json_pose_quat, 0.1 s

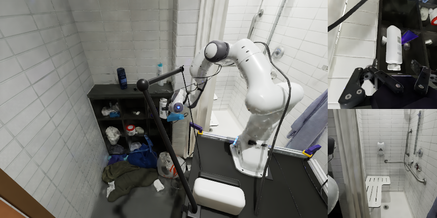R 410 547 363, 73 36 -58, -46 89 -1, 88. Camera -629 279 1121, 78 24 -58, 29 -96 0
{"arm": {"position": [0.410, 0.547, 0.363], "rotation": [0.445, -0.212, 0.864, 0.102], "gripper": 0.088}}

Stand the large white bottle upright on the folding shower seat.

{"arm": {"position": [0.423, 0.570, 0.349], "rotation": [0.458, -0.218, 0.854, 0.116]}}
